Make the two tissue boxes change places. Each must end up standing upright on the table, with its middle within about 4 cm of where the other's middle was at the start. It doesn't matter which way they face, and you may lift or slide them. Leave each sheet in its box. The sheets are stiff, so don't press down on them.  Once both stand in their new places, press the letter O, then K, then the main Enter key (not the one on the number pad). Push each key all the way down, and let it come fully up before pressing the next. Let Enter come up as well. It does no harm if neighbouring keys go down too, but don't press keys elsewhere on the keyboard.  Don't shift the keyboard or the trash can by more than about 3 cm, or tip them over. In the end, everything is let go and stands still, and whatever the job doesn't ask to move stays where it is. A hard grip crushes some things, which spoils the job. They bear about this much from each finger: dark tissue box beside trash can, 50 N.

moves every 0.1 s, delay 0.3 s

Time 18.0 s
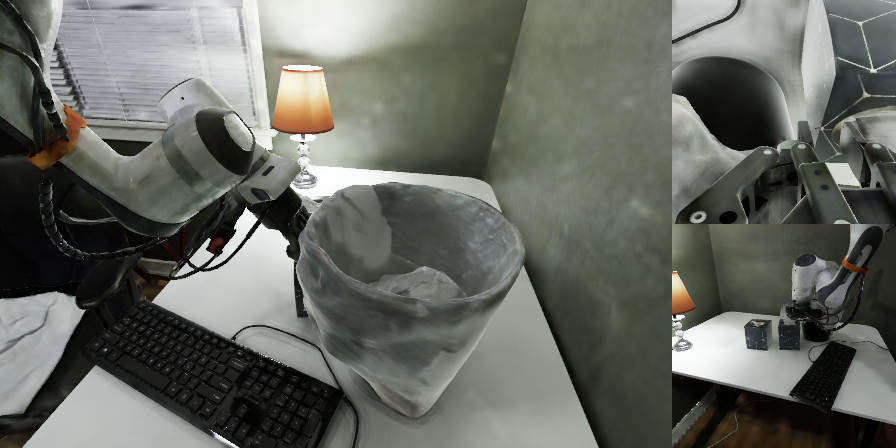C531 R494597375553585502496501600028e404471303

R503502500
R503500500
R503500500500500500472
R502500500500500501472
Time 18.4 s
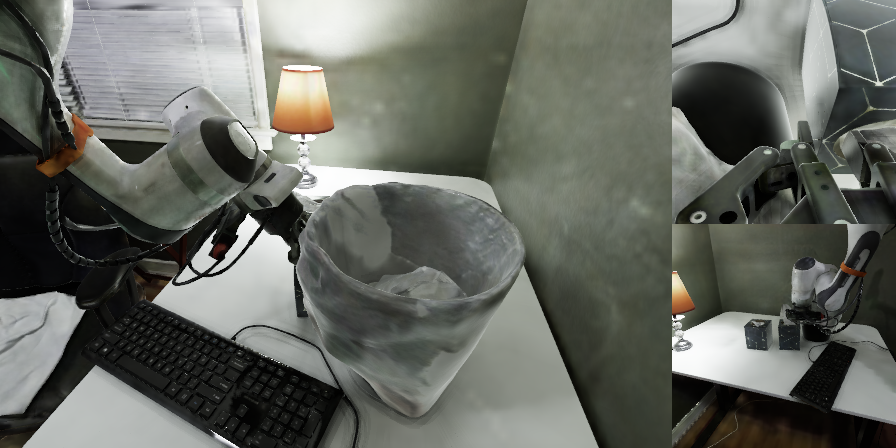C531 R494599375553585502496501600028e404472305

R502500499500500501474
R501501500500500501484
R498497501500500501490
R496493502500499501491
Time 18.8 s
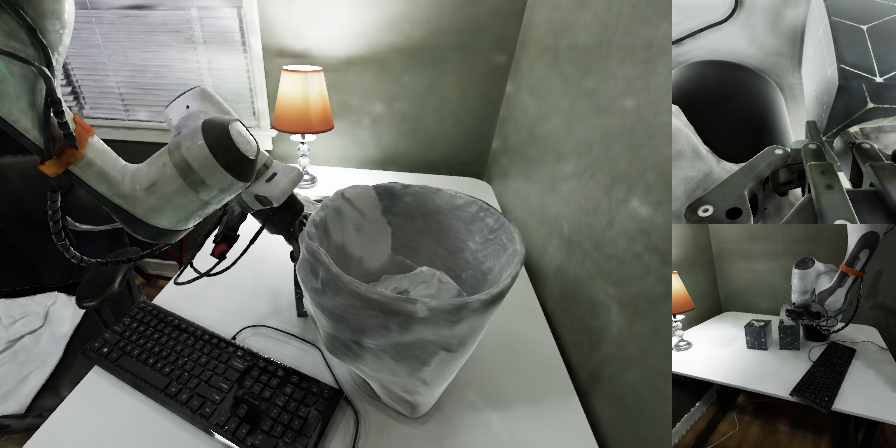C531 R495599375553585502496500600013e404472305

R493483504500499501491
R490474505
R489471505
R489470501
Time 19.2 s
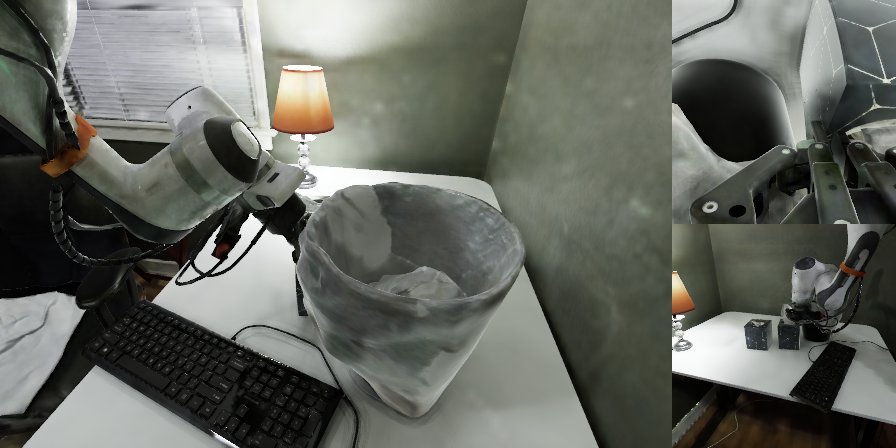C531 R495599375553585502496500600009e404472304

R490477498
R491484495
R492490494
R492493493497500502491
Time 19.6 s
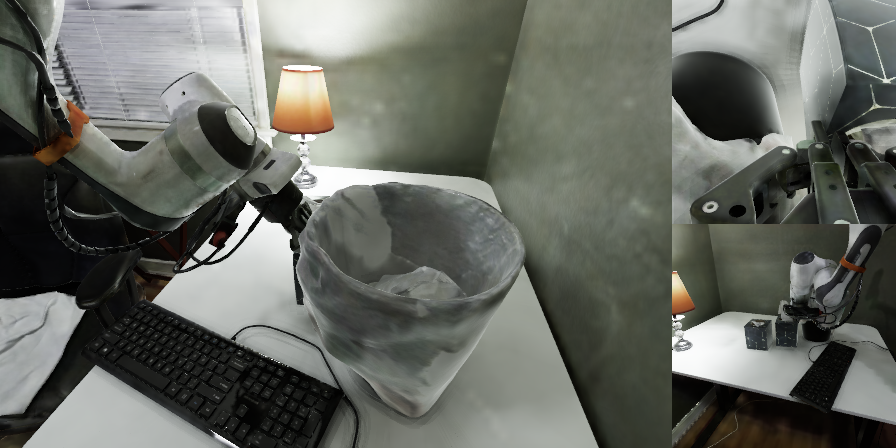C531 R494593378554584504496498600009e404470303

R492493493497500502491
R492493493497501502491
R492493494
R493494496
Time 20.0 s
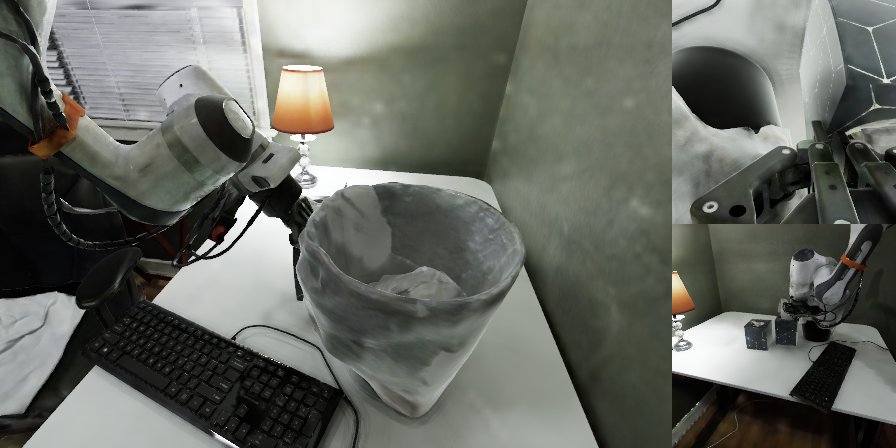C531 R494592378554584503495499600009e403469301

R494497497
R496499498
R498501499
hold
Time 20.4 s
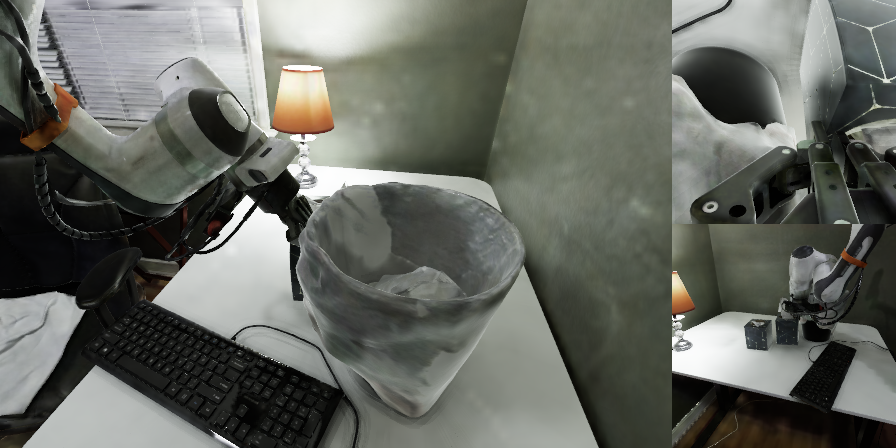C531 R493590377553585502496501600009e403468300

R502501501
R502501501
R502501501
R503501501
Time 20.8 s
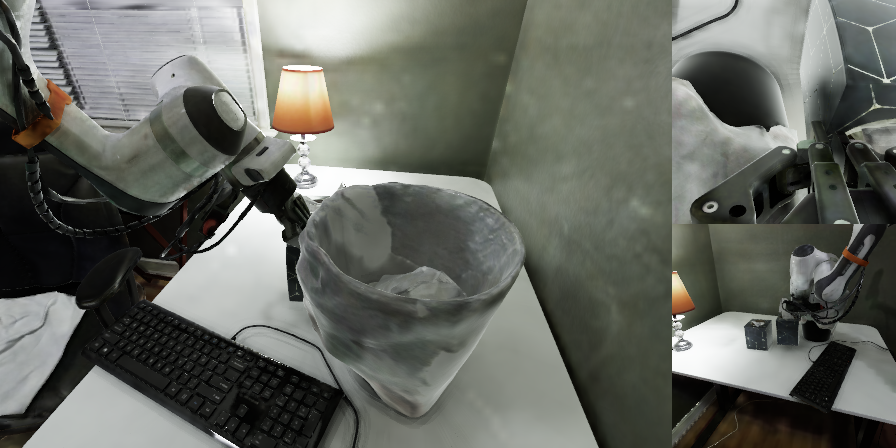C531 R492590376552585501496501600009e402468299

R502501501
R502501501
R502501501
R502500501
R502501501
R502501501
R502501502
R502501502
R501501502
R501500502
R501500502
R501500502
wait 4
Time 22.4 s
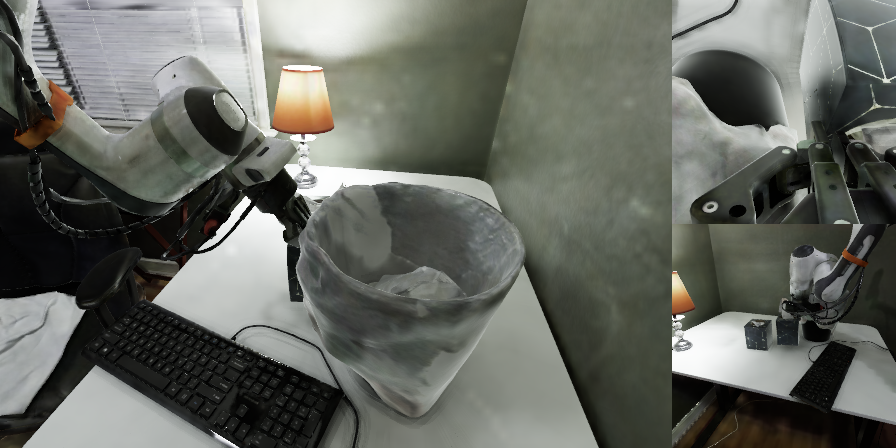C531 R492590376553585501496501600009e402468300

hold
R495500498
R490500496
R474500491
R460501485
R439500481
R424497478
R415494489
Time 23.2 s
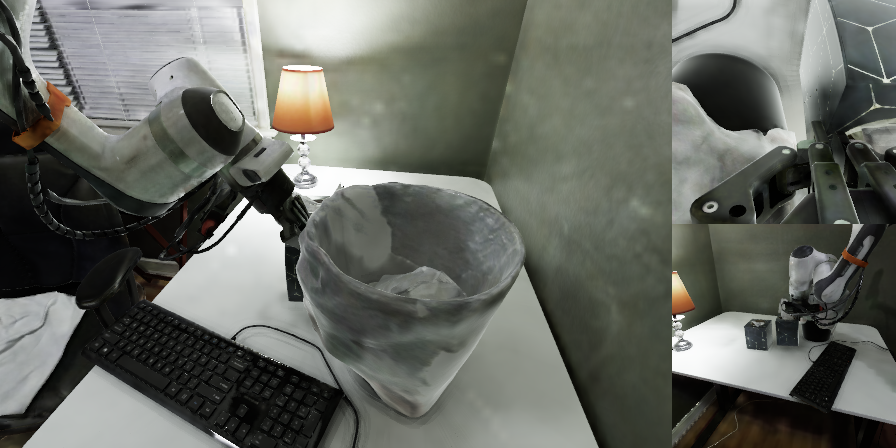C531 R490591377553585501497501600009e401467300

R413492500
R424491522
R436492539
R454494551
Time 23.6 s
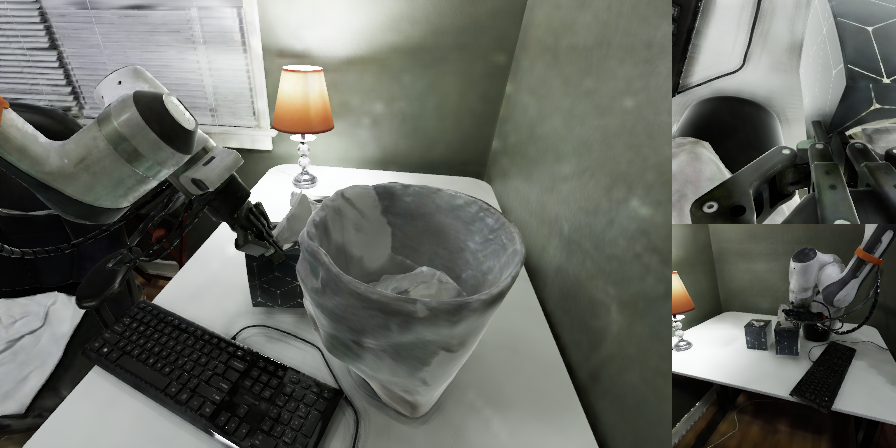C531 R467593376552585501496500600009e394464297

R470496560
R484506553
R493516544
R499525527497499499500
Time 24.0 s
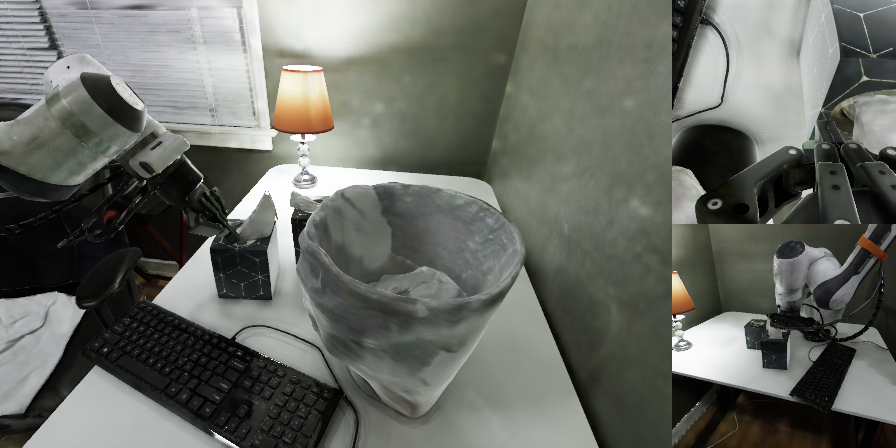C531 R448590390552585504496498600000e388464298

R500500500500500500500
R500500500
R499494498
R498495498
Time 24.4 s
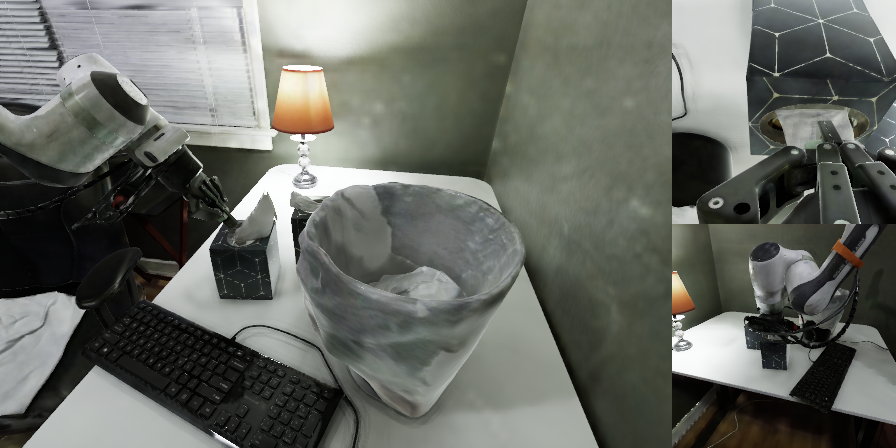C531 R447593401553585503497498600000e387469305

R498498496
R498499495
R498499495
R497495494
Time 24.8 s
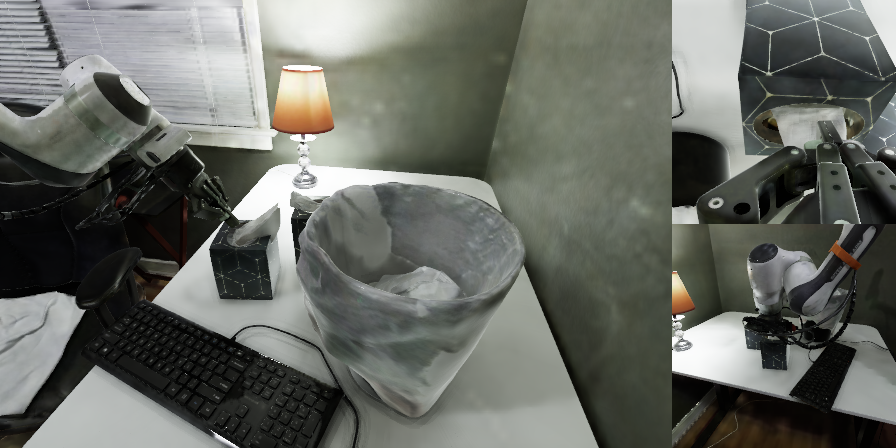C531 R447592402553584504497497600000e387469306

R496490494
R493480490
R491471485499501501500
R491472472497502501500
R490475461496503501500
R494490454496503501530
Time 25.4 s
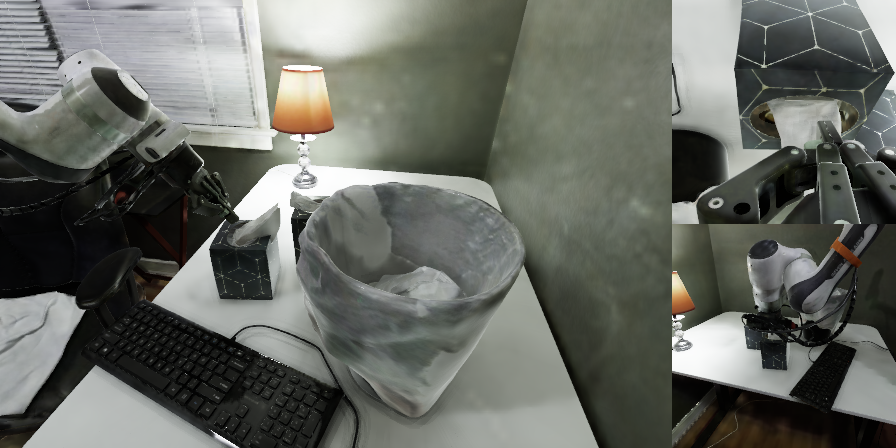C531 R447588402553584505497496600000e387467303

R499503451496504502530
R503510460497503501528
R505512470497502500519
R504508483499500499510
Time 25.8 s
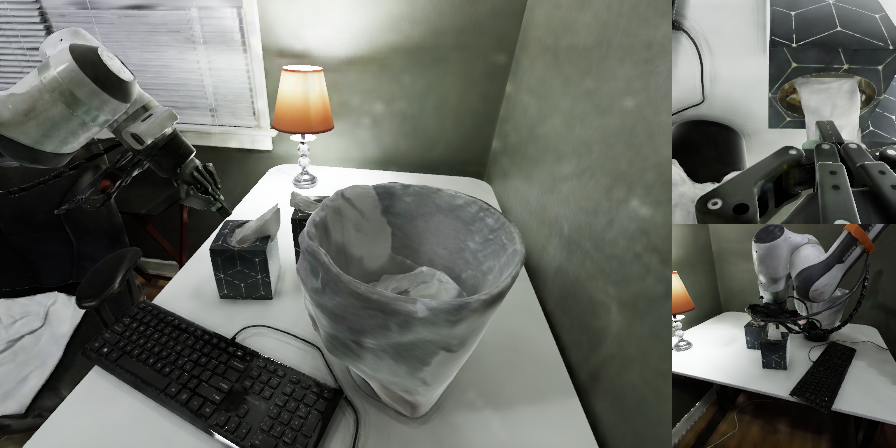C531 R446583393552585501501498600011e387463298

R502504491
R502501495
R502499497
R502499497
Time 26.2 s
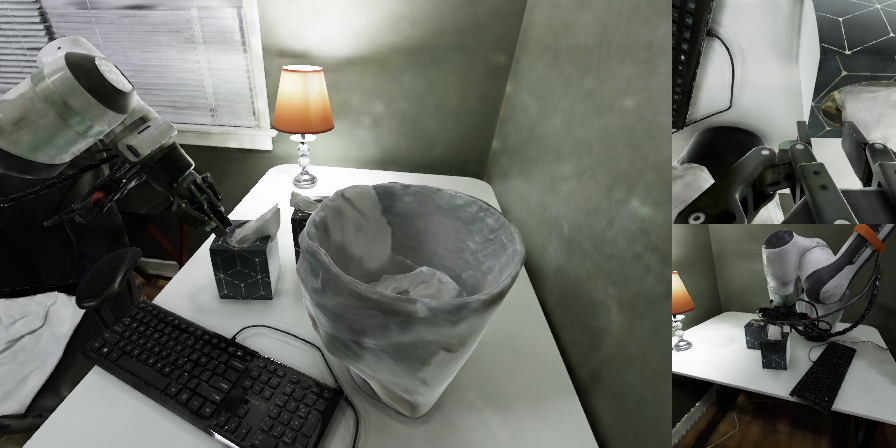C531 R447587387551586497504501600030e387462295

R502499497
R501499497
R501499497
R500499498
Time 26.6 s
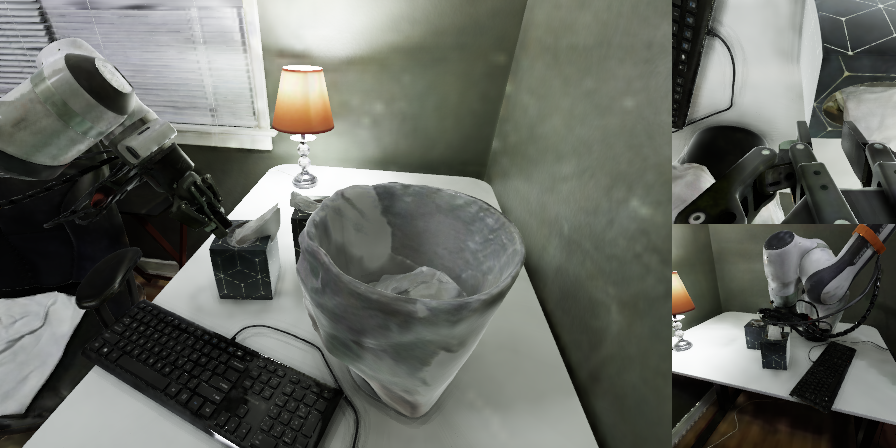C531 R447587387552585498503501600030e387462295

hold
hold
hold
hold
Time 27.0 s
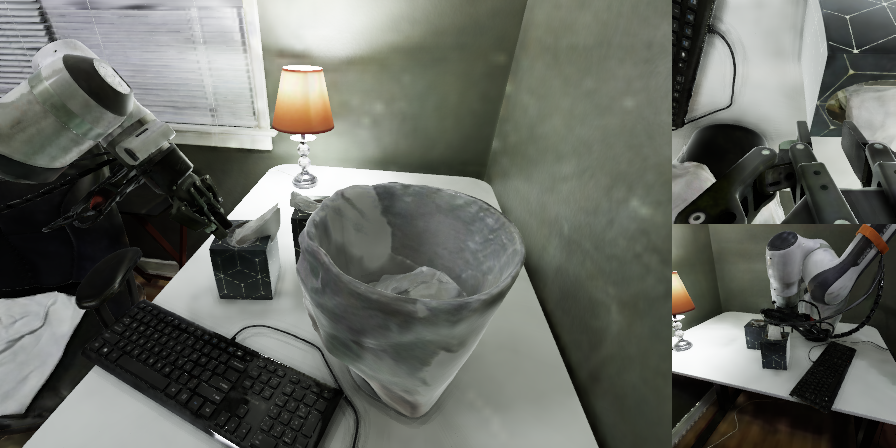C531 R447586386553585499502500600030e388462294

hold
R503503501
R505506501
R508509500
R511513501
R511516501
R511519502
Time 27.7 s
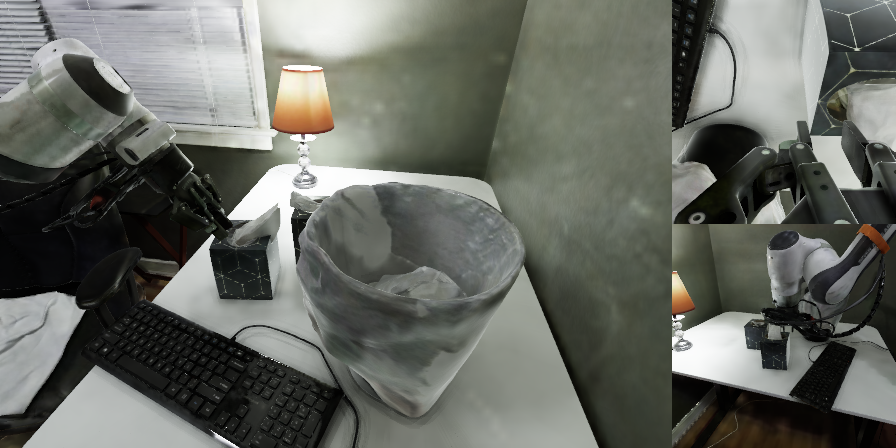C531 R448586386552585499502500600030e388461294

R509520503
R507519504
R506518504
R506517505
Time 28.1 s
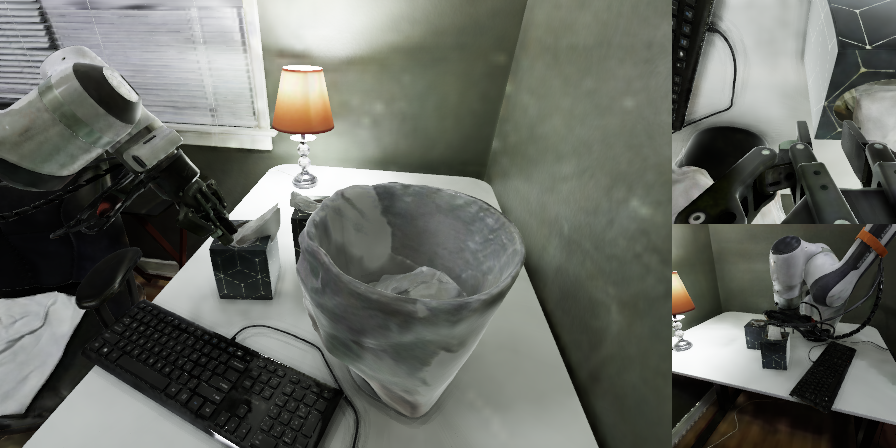C531 R450589385552586499502499600030e389462296

R506516505
R507516505
R507515506
R507514506
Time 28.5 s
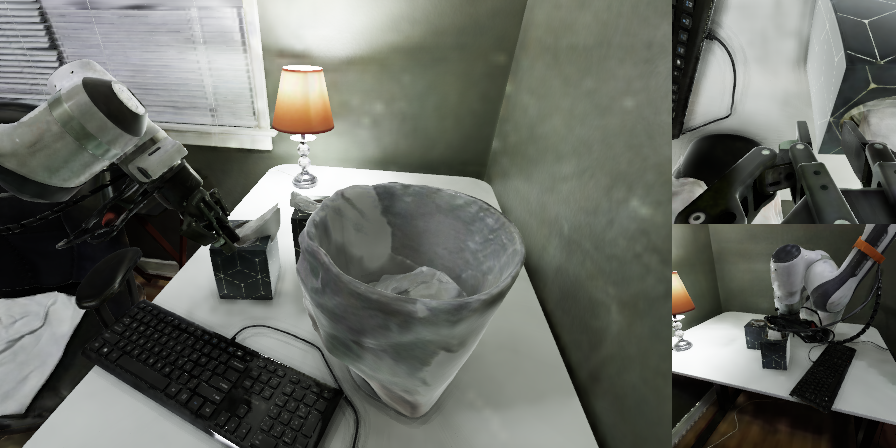C531 R450594384551586499502500600030e389464298

R507511506
R506508506
R505507506
R505506506
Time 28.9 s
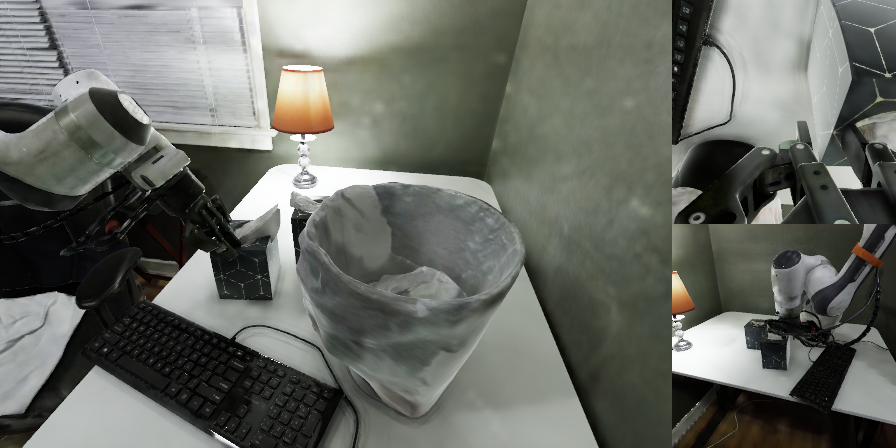C531 R451597384551586499502500600030e389465300

R505506506499501499470
R505506506499501499470
R505506506499501499472
R503505503499501499482
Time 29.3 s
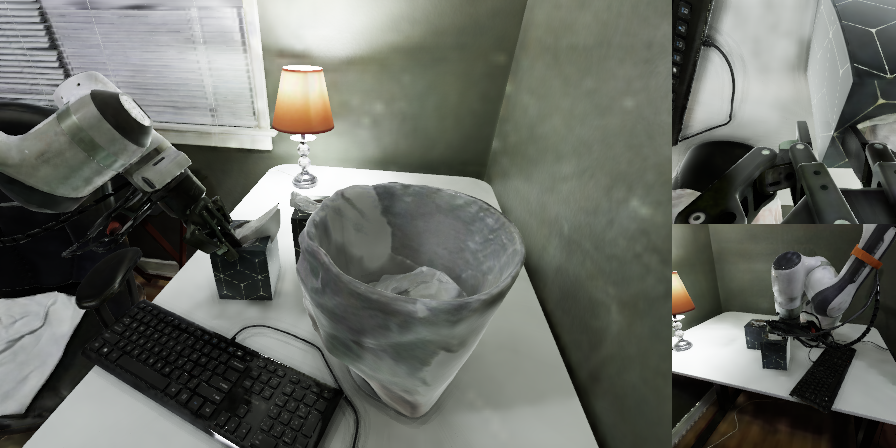C531 R451597384552586499502499600027e389466301

R502499501499501500491
R500495498499501500491
R499485497499501500492
R498476496
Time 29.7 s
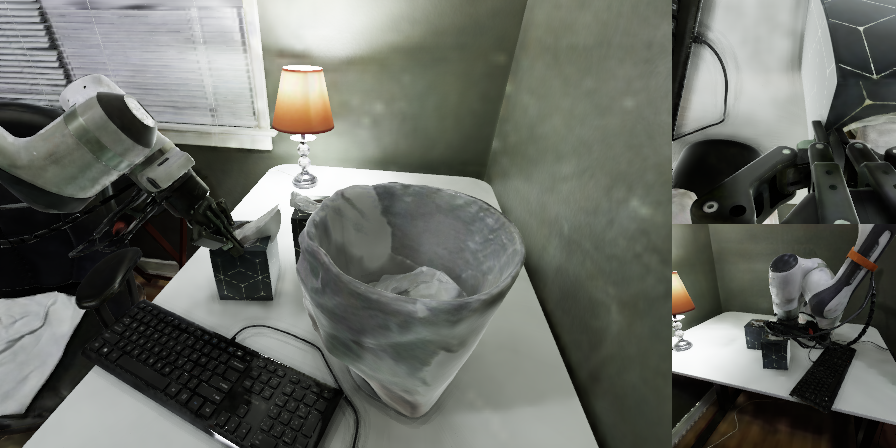C531 R452598386552585499502500600008e389466302

R498472496
R497470495
R496474494
R495479493
R494484493
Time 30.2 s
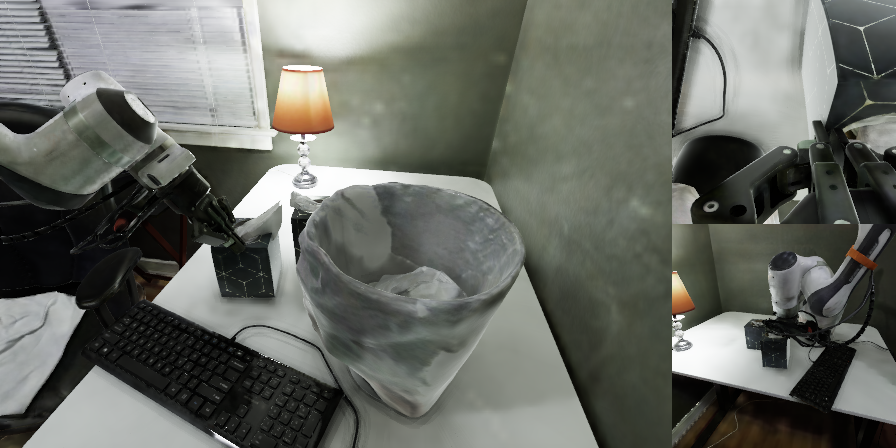C531 R453595387553585499503499600008e389466301

R493487492
R493487492498499501492
R493487492498499501492
R493489493
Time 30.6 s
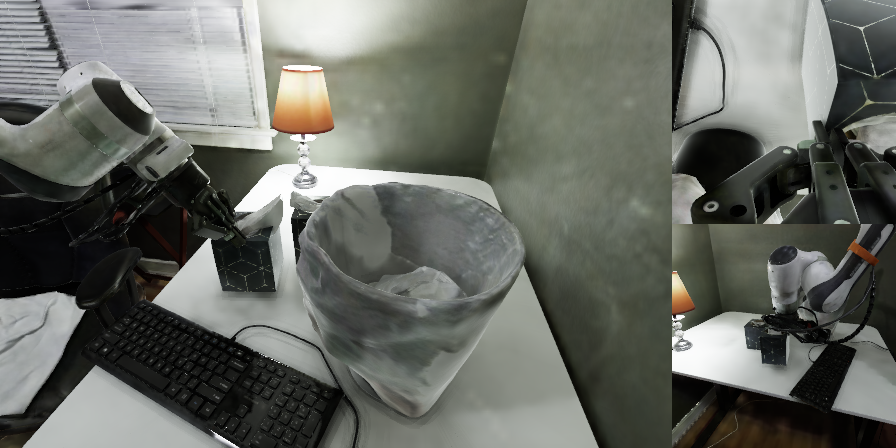C531 R453593387554584500504498600008e389465299

R494492493
R496496495
R498499497
hold
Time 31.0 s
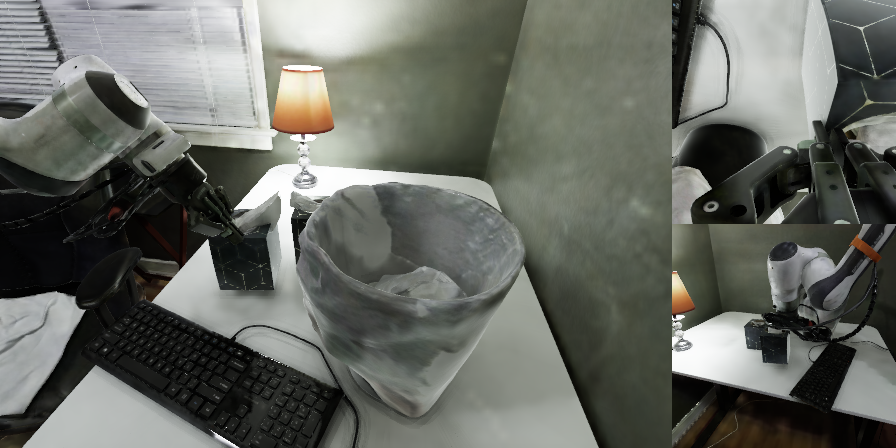C531 R452590386554584499503499600008e389464298

R501502501
R502502502
R502502502
R502502502
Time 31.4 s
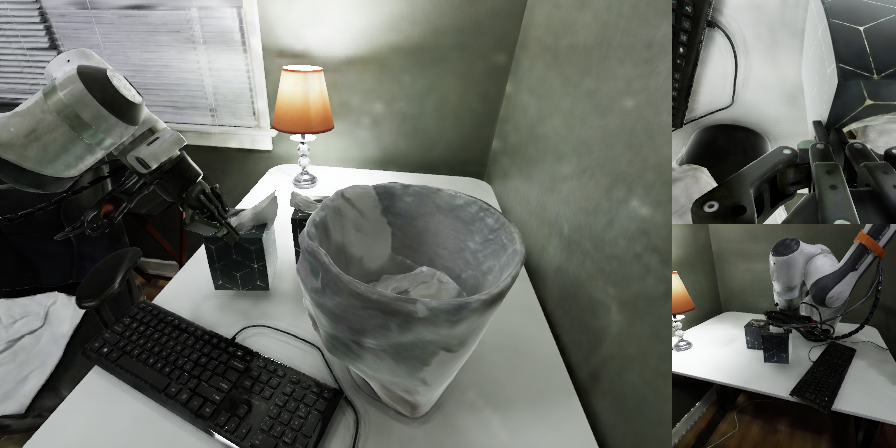C531 R451589384553585499503500600008e389463296

R502502502
R502502502
R501502503
R501502503
R501502503
R501501503
R501500503
R501500503
R501500503
R500500502
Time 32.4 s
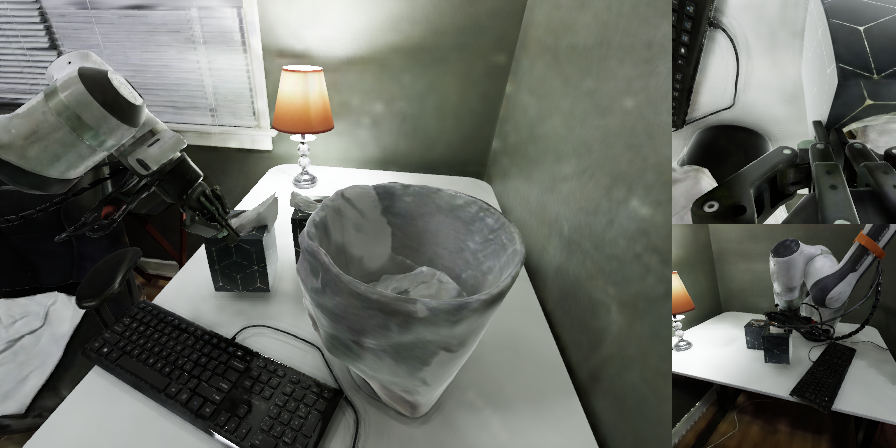C531 R451590384553585498503500600008e389463296

hold
hold
hold
hold
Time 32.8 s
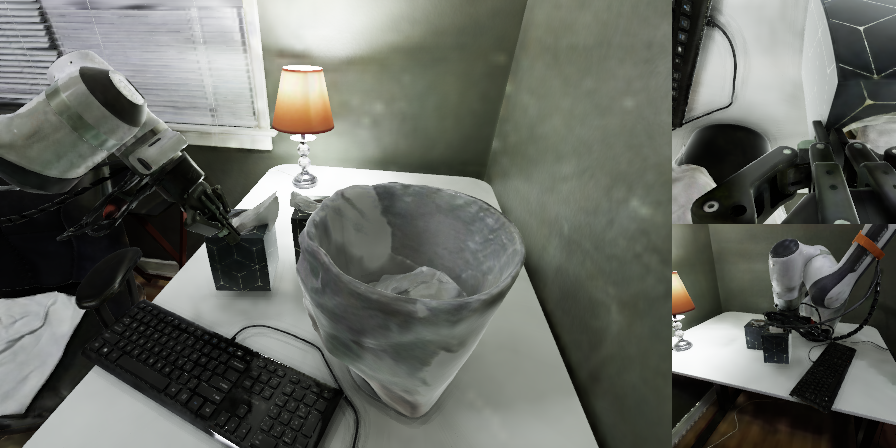C531 R452590385553585498503500600008e389463297

R497500505
R495499510
R488499525
R482499537
R482504541
R484510539
R491518526496500500492
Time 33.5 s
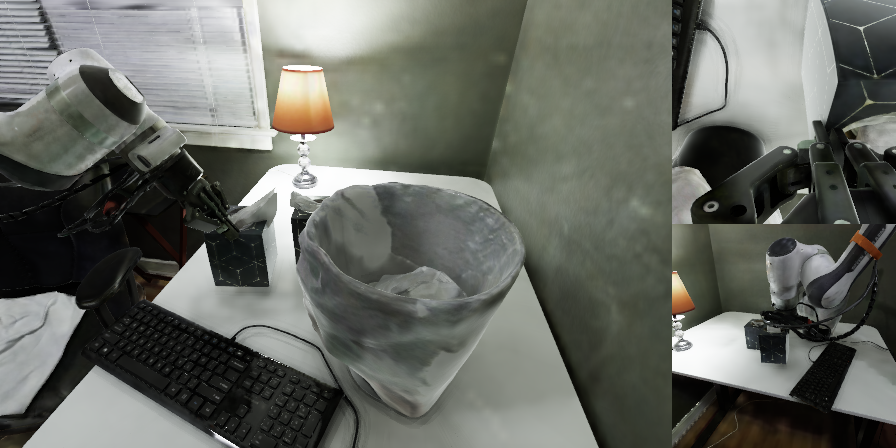C531 R449589390552585500503498600008e388465299

R498523514496500500492
R502522505496500500492
R503518501497500500492
R502511500
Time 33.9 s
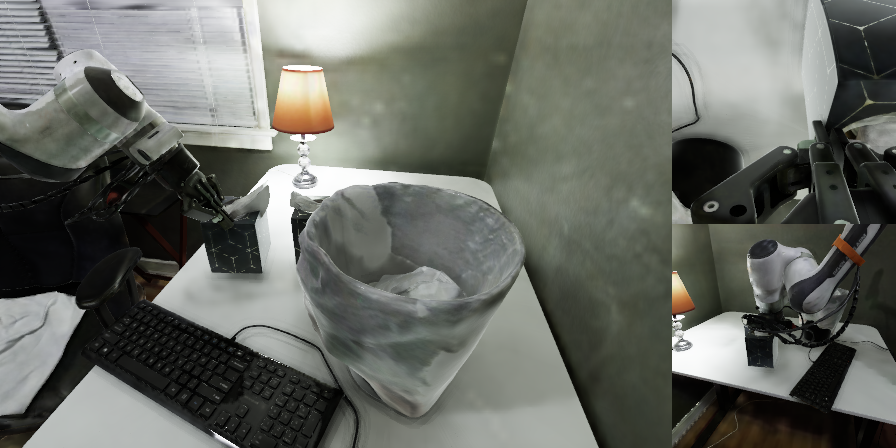C531 R444593400552585501503497600008e386469305

R501505500
R500501499500500501514
R500500498500500501510
R500500498500500501510
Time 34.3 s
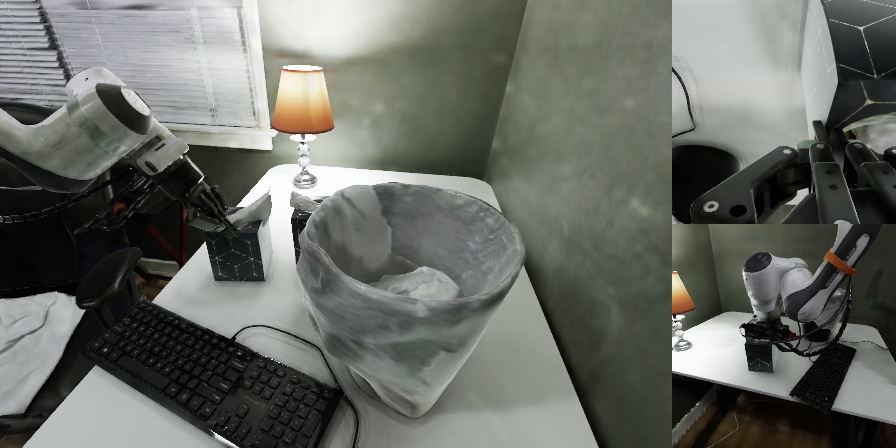C531 R445597400553585499503500600008e386472309

R500500497
R499501497
R499501496
R499501496
